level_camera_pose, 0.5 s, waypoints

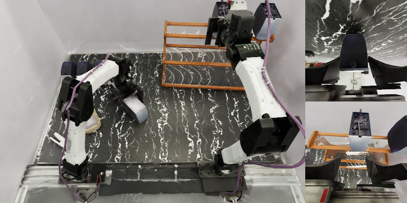R 265 494 612, 4 31 95, 100 -2 -4, 86. L -115 774 439, 18 96 -22, 74 2 67, 90. Camera 849, -2 86 51, 100 2 0
R566624403504531595600498496086 L471693360518596478574502567090

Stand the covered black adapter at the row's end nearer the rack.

R569616405508523597600498492086
